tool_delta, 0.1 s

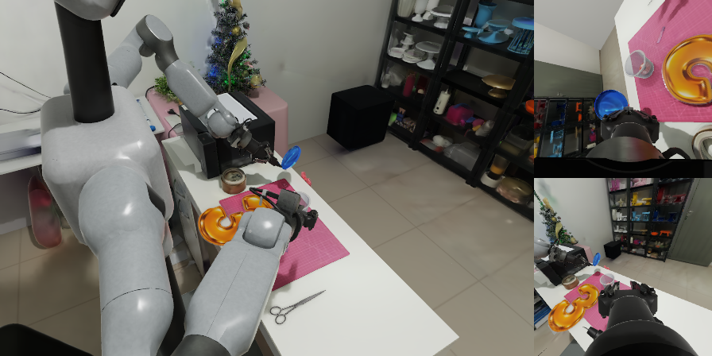R 110 647 644, 37 54 75, 89 3 -46, 33. L 50 795 1028, 75 66 -1, -65 74 -18, 1. Camera 926, 0 64 77, 100 0 0

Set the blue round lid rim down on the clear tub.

R513482523505505497499 L520491498513505505499
